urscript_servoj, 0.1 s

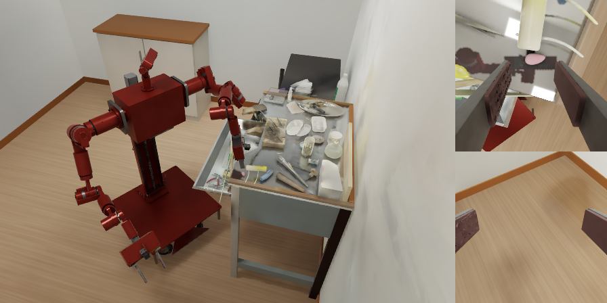R joints 112 -78 -84 -78 16 53 -10, 611 -405 -232, 75 0 -66, 0 -100 1, 94. L joints -26 105 23 -34 -117 96 -95, 579 158 78, 12 14 -98, 77 -64 1, 40. Torso joints 560. Base. Head 47 37. Camera 1383 -651 1142, -56 50 -66, 67 75 0
servoj([1.9626, -1.3686, -1.4737, -1.3590, 0.2784, 0.9282, -0.1740]) # right
rq_move(0) # right
servoj([-0.4491, 1.8328, 0.4025, -0.6005, -2.0474, 1.6698, -1.6655]) # left
rq_move(148) # left
set_torso([0.560])
set_base([0.000, 0.000, 0.0000])
set_head([0.8205, 0.6449])

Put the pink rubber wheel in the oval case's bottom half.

servoj([-0.4351, 1.8648, 0.4153, -0.5334, -2.0523, 1.6843, -1.6590]) # left
rq_move(146) # left
set_base([0.000, 0.000, -0.0003])
set_head([0.8184, 0.6448])
